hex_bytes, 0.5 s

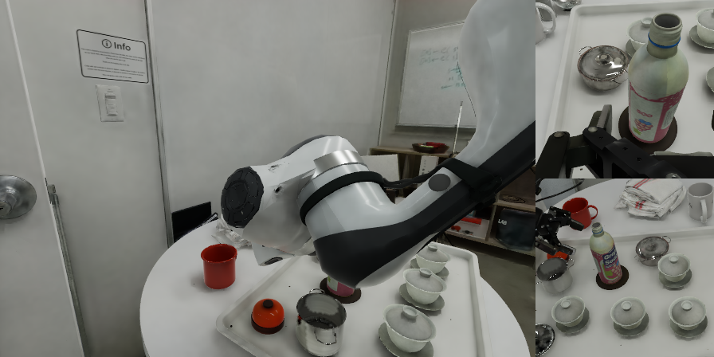R 146 282 504, 52 54 66, 78 2 -63, 85. Camera 435, 0 26 97, 100 -2 0

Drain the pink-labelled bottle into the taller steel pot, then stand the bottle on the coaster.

8057FC8007F480380B004
